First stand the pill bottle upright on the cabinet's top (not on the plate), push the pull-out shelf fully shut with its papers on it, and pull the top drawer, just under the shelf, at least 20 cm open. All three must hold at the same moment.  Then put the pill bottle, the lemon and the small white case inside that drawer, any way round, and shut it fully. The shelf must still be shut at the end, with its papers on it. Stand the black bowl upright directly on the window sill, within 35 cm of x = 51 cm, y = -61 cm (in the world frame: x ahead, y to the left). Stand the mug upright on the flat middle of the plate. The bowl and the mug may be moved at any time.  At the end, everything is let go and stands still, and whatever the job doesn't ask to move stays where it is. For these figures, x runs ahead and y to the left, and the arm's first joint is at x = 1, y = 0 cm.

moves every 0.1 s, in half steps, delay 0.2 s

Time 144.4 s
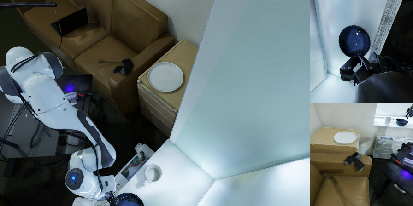C563 R455768259522597486418526551038e391649357

R537504553506504513500
R548502553506504513500
R542498540505502512500
R548500538503502513500
R552502537503504513500
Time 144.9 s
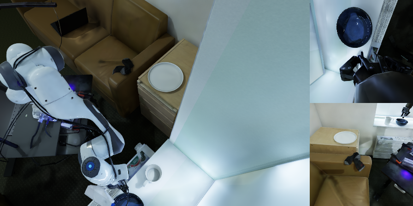C563 R465767271518598491417520552038e393647362

R561506540505504515500
R552508530502504514500
R554510530502502514500
R554510530502502514500
R556510531502504514500
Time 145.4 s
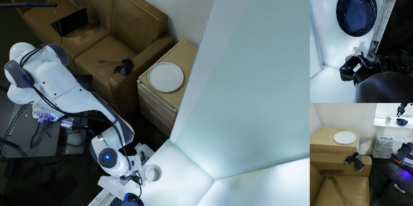C563 R476765282514599494416515552038e397649365

R553508528502504514500
R537510516499504511500
R531510508499502511500
R524510506501502510500
R524510506501502510500
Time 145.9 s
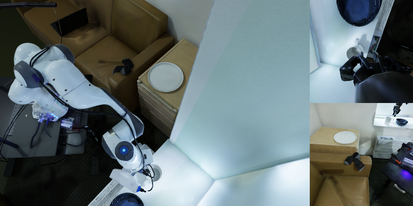C563 R487765289510599497416510553038e401652367

R522508507499502508500
R519508507499502508500
R518510506499504508500
R515510505499504508500
R515510505499502508500
